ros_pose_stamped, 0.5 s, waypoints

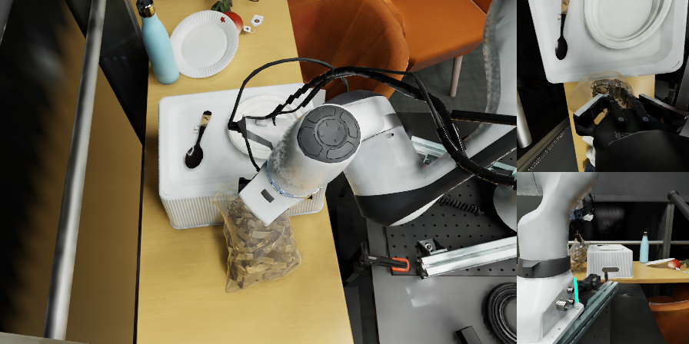R 574 65 187, 21 -16 -96, -98 -8 -20, 25. Camera 568 359 879, 3 -45 -89, -100 -6 -1
pose: {position: {x: 0.5744, y: 0.0646, z: 0.1868}, orientation: {x: -0.722, y: 0.679, z: -0.133, w: 0.011}}
gripper: {position: 0.0249}

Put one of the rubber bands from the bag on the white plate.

pose: {position: {x: 0.5790, y: 0.0664, z: 0.1839}, orientation: {x: -0.723, y: 0.678, z: -0.134, w: 0.015}}
gripper: {position: 0.0248}
